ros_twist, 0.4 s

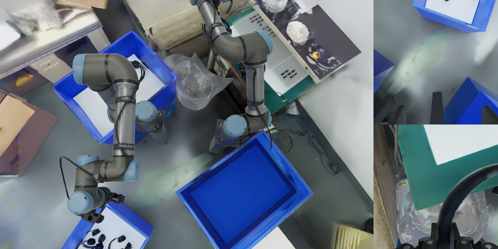R 713 -36 151, -14 -8 -99, -87 -47 16, 17. L -448 296 315, 0 1 -100, 10 100 1, 87. Camera -316 -36 1375, 23 4 -97, 17 -99 0

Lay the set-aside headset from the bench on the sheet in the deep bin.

right_twist: {linear: {x: -0.193, y: 0.261, z: 0.045}, angular: {x: -0.01, y: -0.01, z: -0.43}}
right_gripper: {position: 0.000}
left_twist: {linear: {x: 0.000, y: 0.000, z: 0.000}, angular: {x: 0.00, y: 0.00, z: 0.00}}
left_gripper: {position: 0.087}
